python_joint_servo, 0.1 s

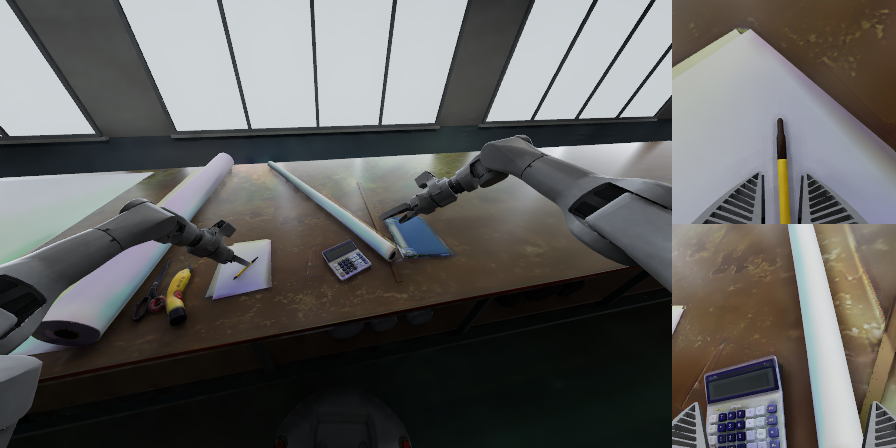R joints 22 -47 -61 -60 62 -66 42, 685 -193 200, 31 60 -74, 46 -77 -44, 119. L joints 16 67 38 -86 -42 54 -34, 601 410 42, 41 -22 -88, -48 -88 -1, 26. Base. Camera 52 27 639, 81 0 -59, 0 -100 0
right.servo_j([0.392, -0.813, -1.068, -1.047, 1.077, -1.153, 0.733])
right.gripper.move(0.119)
left.servo_j([0.273, 1.178, 0.663, -1.497, -0.726, 0.945, -0.594])
left.gripper.move(0.026)
base.move(0.000, 0.000, 0.000)

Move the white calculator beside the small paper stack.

left.servo_j([0.263, 1.192, 0.655, -1.519, -0.734, 0.970, -0.600])
left.gripper.move(0.028)
